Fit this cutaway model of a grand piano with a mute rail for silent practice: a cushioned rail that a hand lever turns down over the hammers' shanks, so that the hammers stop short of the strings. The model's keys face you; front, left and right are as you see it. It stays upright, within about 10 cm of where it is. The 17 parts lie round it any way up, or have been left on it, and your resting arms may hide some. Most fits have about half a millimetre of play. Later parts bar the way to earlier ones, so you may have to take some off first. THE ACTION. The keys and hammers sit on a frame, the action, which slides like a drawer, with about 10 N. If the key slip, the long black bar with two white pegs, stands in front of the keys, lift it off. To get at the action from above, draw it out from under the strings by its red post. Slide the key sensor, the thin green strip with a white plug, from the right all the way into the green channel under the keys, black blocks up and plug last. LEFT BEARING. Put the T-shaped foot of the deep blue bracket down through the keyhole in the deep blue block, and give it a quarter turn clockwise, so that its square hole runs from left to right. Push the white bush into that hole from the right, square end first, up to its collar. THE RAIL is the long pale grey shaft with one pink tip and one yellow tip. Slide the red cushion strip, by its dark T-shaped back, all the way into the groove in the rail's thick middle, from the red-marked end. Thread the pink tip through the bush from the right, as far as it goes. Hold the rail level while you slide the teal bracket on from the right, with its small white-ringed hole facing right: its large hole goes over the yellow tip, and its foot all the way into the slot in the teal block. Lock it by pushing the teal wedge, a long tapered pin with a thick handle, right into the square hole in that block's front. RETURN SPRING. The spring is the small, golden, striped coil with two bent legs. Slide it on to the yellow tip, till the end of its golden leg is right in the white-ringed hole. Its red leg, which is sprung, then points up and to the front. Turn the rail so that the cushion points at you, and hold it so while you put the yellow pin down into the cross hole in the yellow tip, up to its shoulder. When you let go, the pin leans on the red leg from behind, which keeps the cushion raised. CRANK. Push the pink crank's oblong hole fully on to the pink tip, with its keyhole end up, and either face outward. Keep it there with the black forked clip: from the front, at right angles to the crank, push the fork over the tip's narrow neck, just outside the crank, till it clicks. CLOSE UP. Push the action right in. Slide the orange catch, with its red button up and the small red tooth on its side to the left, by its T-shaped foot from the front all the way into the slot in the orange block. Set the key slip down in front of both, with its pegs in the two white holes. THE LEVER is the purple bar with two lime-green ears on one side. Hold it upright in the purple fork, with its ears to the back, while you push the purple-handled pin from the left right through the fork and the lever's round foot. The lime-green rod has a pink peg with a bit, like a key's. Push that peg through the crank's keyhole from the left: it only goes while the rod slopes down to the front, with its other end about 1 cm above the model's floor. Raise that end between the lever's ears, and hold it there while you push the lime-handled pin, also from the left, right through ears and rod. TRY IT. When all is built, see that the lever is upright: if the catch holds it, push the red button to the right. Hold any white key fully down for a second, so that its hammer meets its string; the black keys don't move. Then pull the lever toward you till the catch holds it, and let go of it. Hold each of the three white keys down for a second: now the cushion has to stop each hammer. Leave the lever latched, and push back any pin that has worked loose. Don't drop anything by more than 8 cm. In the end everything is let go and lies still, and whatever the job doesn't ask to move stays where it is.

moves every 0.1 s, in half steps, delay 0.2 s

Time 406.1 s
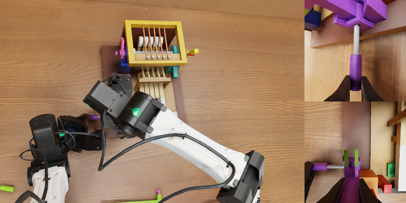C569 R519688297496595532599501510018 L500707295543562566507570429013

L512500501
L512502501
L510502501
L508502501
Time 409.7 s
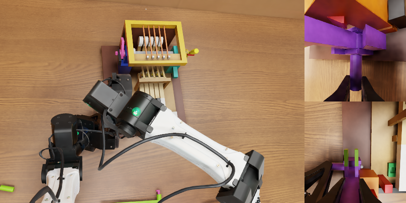C569 R519688297496595531599501510019 L509707296543562565507570429018

L498500502
L496502502
R504502500 L496500504
R504502500 L496502502
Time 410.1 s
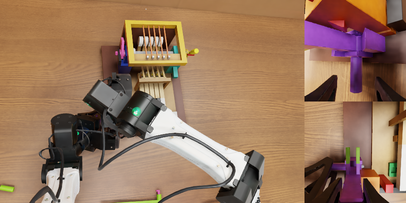C569 R519688297495595531599502510027 L509707296545562565507570429045

R504504500 L496502504
R502504500 L496500502
R501462492502500502500 L487482474
R498422484504498504500 L479462450496498500500
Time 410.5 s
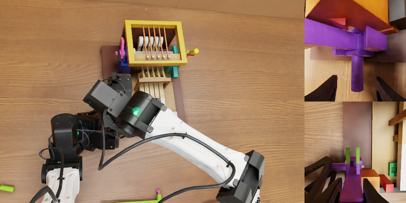C569 R519688297495595531600502509027 L508707296543562566507570429045

R502386478499494514500 L509440431492502497500
R507366475494490523500 L546434422487506493500
R524360466487482533500 L568454409479508490500
R530350467485478543500 L570468403473502491500
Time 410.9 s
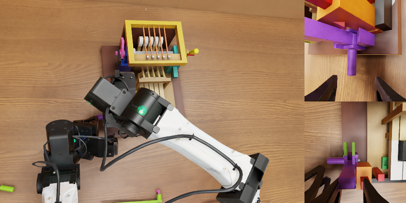C569 R521680294496596529600501509027 L508701287543567561508564424045

R542348466487474547500 L561482398464498494500
R547356459487470549500 L551490393460492498500
R546366446487464547500 L543488398451488509500
R547378437487462545500 L540484402446486516500
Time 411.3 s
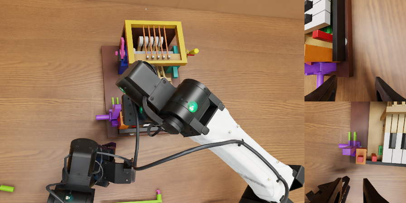C569 R527658291477595521597521515027 L521698266549576542504547412045

R543384432493462546500 L531480413446480533500
R542384426497460548500 L521486416447478547500
R547384418501460548500 L508488424463476563500
R547386414503460547500 L501488430479476570500
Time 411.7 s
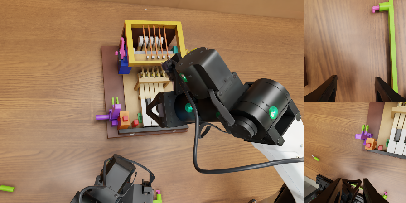C569 R536636284451586513585545527027 L528697242533594508495510401045

R548390408507460547500 L498512464497476550500
R546392406509460547500 L498536496509476527500
R549398400513460546500 L493542507511482511500
R547400396515460546500 L484546502505490511500
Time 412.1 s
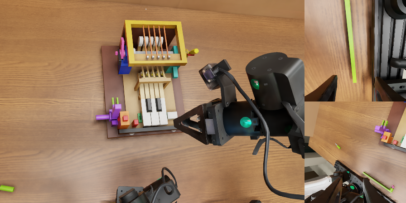C569 R545618273431572508568562539027 L530698233503600499499499400045

R547406392519460546500 L482532498501494508500
R546410388522462544500 L484520496499498508500
R541424394520464540500 L486512497
R534434403518468536500 L488510497
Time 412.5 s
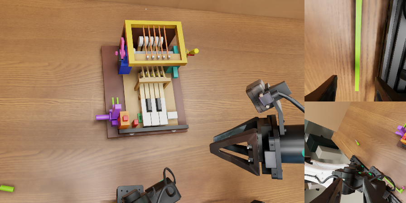C569 R553604261418557504550569552027 L529703233501600500504500400045

R519460434511474525500 L488508497
R506482460507480515500 L488508497
R498496482501486508500 L490508497
R497500490500490504500 L494504499
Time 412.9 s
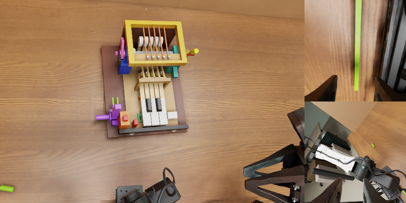C569 R559594248409542499532570564027 L529703233500600500504500400045

R499502490500492504500 L496502500
R499502492500494504500
R499500494502494502500
R501496494
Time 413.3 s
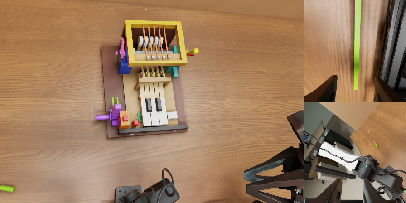C569 R559595248409542496530571564027 L528704233499600500504500400045

R503494494
R502496496
R502496496
R502496496
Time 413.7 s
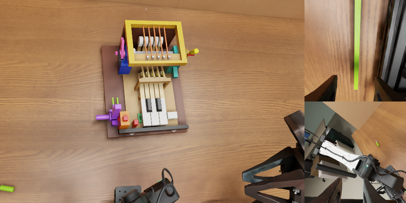C569 R559595247409541494528571565027 L528704233499600500504500400045

R502496496
R502496498
hold
hold
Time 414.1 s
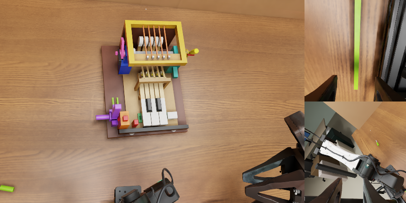C569 R559595247409541494528571565027 L528704233499600500504500400045

hold
hold
hold
L500512500500500500488
L502522500500500500488
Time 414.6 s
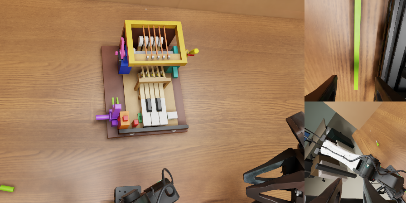C569 R559594247409541494527571565027 L528704233499600500504500400045

L502530500500500500494
L500532500
L500534500
L500534500498498502500
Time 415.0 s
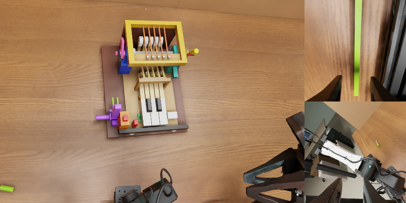C569 R559594247409541495528571565027 L528708233500600500504500400034

L498534500
L498532500
L498522500
L498510500
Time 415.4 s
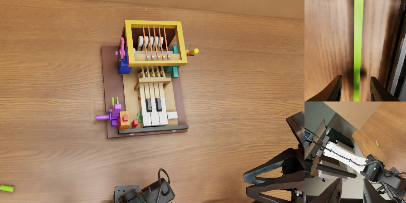C569 R559594247409541495528571565027 L528713233499600500504500400034

hold
hold
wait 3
L502502502498500500467
L502500502498500498467
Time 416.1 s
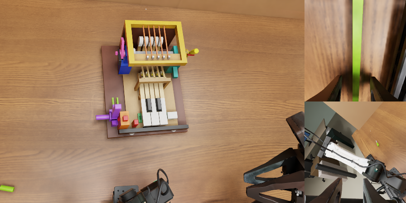C569 R559594247409541495528571565027 L528715233499600500504500400034

L502500502500500498490
L502500502500500500493
L500500500500500500493
L500500500500500500493
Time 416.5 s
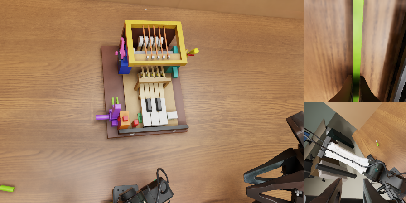C569 R559594247409541495528570565027 L528715233499600499504499400008

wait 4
R480508498500502500520 L513454513503500494493
R462516498500502502520 L525410529507500487493
R458528496492502497510 L559396550514482463493
R464536500483506492500 L586408565520466446493
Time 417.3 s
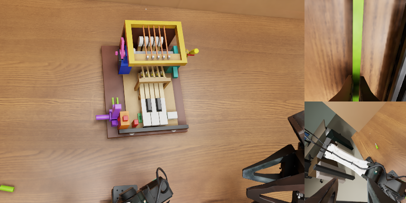C569 R557593247408539496525567569042 L527713233497600498505498400008

R473532507483506492500 L577436554512454441493
R485526508487506493500 L575450548504448438493
R491518505490504495500 L571446548501448434493
R492514501492502497500 L562448541495448435493
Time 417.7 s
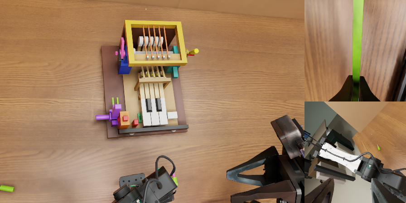C569 R553596247408539496526569568047 L540699246528595514525507403008

R492514501492500497500 L556436540493452431493
R494514501492500497500 L554424542492454427493
R494512501494500497500 L544408541492460423493
R496508502 L538398536490464421493
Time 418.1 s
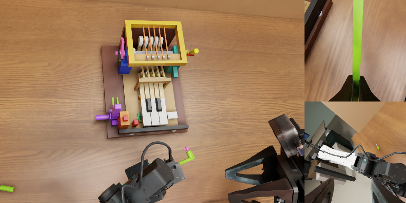C569 R552597247408540496527570566047 L551689256556577530549498413008

R496504502 L527386529490472421493
L518380524490478419493
L505376515492486419493
L498376504492492421493
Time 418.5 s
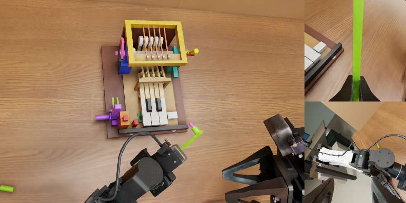C569 R552597247409540496528570565047 L556672265575549544559480422008

L487376489494500425493
L480376480496506427493
L469380467499512432493
L464386458503518436493
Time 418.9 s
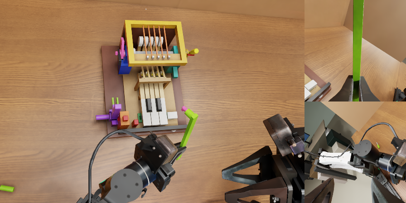C569 R552597247409540496528570565047 L554646268585504552549459423008

L460396442504524442493
L459402431508528446493
L462414418503536452493
L467420408498544458493
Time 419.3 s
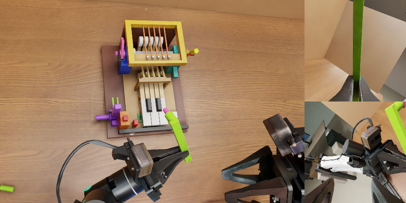C569 R552597247409540496528570565047 L547626262583470546531456416008

L495432413477556467493
L518440421458568476493
L537442431445572484493
L543428434441572488493
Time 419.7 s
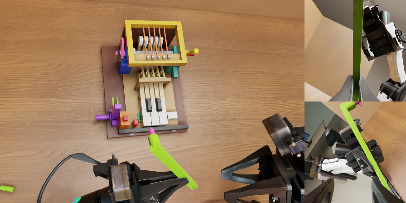C569 R552598247409540496528571565047 L543614250582451530504452412008

L529446455459550492493
L511462473477528494493
L502476484488514495493
L500476484496510496493
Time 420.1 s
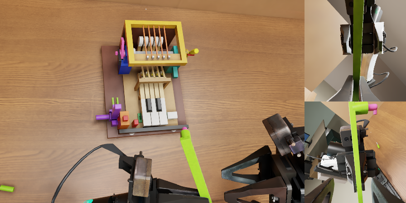C569 R552598247409540496528571565047 L549608243587453517476431432008

L497474486498508496493
L497474486500506496493
L499480488
L501490492
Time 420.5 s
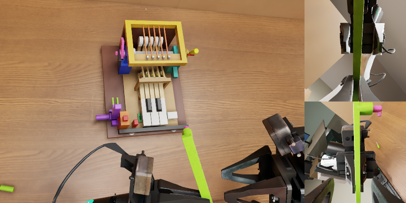C569 R552598247409540496528571565047 L549607242587453516474430434008

L500496496
L500498498
hold
hold
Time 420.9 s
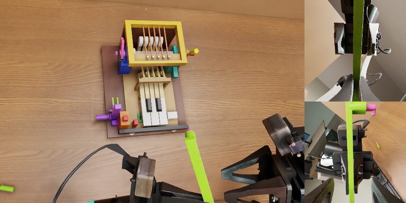C569 R552598247409540496528571565047 L549605241587452514472430434008

hold
R498500498
R494502497500498498500
R492504497
R492504499500498498500
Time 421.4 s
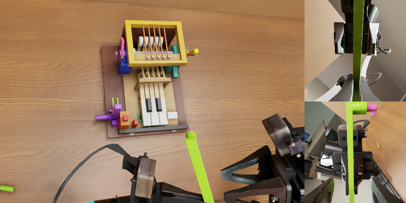C569 R551598247409540495527570566047 L549605241587452514472430434008

R486504499
R480508498
R476512500
R482514500
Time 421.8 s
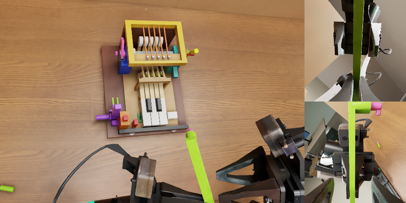C569 R549598246409541494526570567047 L549605241587452514472430434008

R486508501
R488508501
R488506499
R488506499
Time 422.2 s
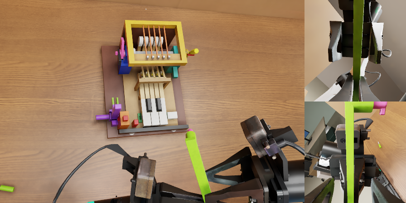C569 R545600246409541493527570566047 L549605241587452514472430434008

R492504499
hold
hold
hold
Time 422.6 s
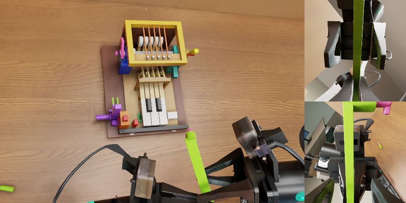C569 R543602246409541493527570566047 L549605241587452514472430434008

R502498498
R502496498
R502496498
R502496498
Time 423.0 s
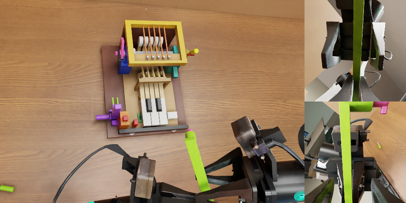C569 R542602246409542494528570566047 L549605241587452514472430434008

R502496496
R502496496
R502496498
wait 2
R500500500500500502460
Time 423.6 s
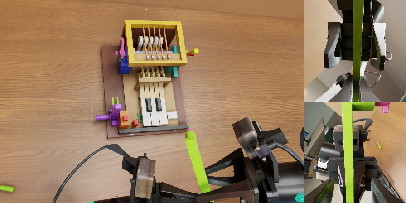C569 R543602246409542494528570566047 L549605241587452514472430434008

R500500500500500502460
R502502500498500500475
R502502500498498500492
R500502500498498500493
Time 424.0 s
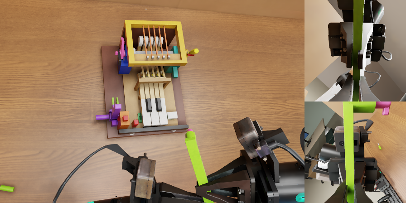C569 R543601246409541495527570566008 L549605241587452514472430434008

R500502498498498500493
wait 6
L500500502500500500533
L500500502500500500533
L500500500500500500521
R499500506
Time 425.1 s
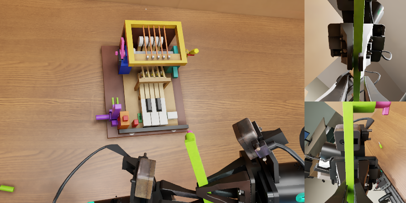C569 R543601245409541492526571565007 L549605241587452514472430434039

R499500506
R499500506
R499500506
R499500506
R499500506 L469522493
R500500504 L437544487
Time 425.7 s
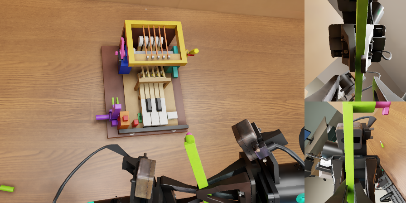C569 R543601245409541492526571565007 L549605241587452514472430434039

L431566525482490500500
L452586573455486505500
L463580609441478502500
L461568621442472496500
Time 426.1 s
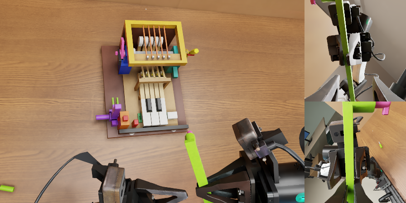C569 R543602245409541493527571565007 L538606242582447521477434428039

L459572626442464496500
L452576632444456496500
L441576619452448497500
L432576612458444502500
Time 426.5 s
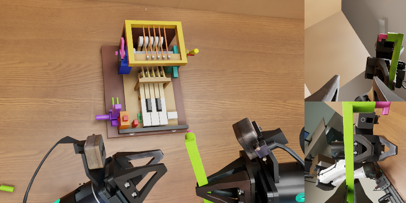C569 R543602246409541493527571565007 L531616261576458550488415448039

L421578598461440506500
L416580590463440510500
L412582575464442514500
L407586567464442518500
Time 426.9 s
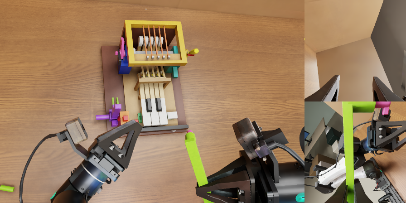C569 R543602246409541493527571565007 L522631278559479578500404474039

L404592550462444522500
L402594538459446524500
L399596520459448526500
L398596510457450528500
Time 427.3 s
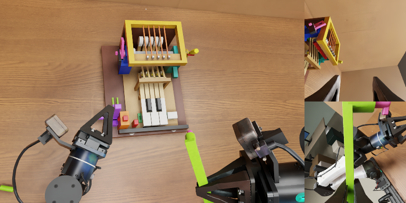C569 R543602246409541493527571565007 L509648287535506593512401501039

L398598491454454531500
L399596481452456533500
L403592464450460533500
L404588454446462535500
